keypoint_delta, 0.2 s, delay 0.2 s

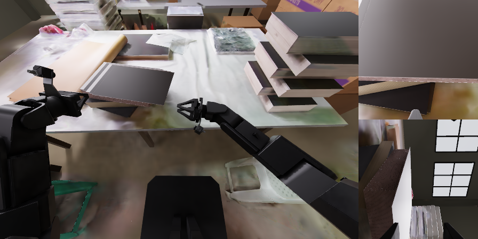R 0 392 293, -99 0 16, 0 -100 0, 32. L -342 303 282, 14 50 86, 99 1 -17, 0. Base. Camera 564, -1 86 52, 100 1 0

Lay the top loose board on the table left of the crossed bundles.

R500500500500496500500505500 L500500500505500499496500501 B520497500
